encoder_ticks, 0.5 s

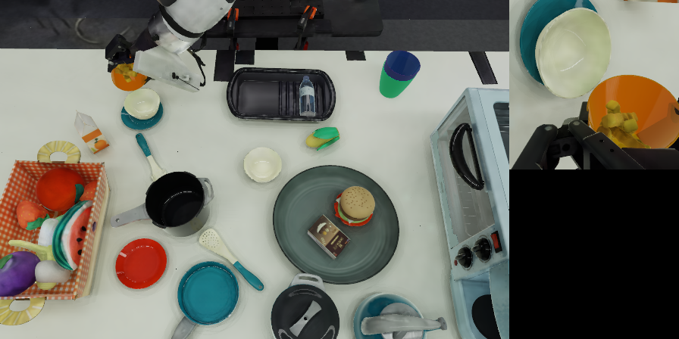R joints 6 25 -37 -138 -85 155 -131, 390 -337 86, -4 -69 -72, 14 -72 68, 76. Camera 972 -54 749, -45 0 -89, 1 100 0
2120,2336,1630,480,1082,3809,555,76

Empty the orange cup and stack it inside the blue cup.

2129,2339,1643,484,1061,3773,523,36
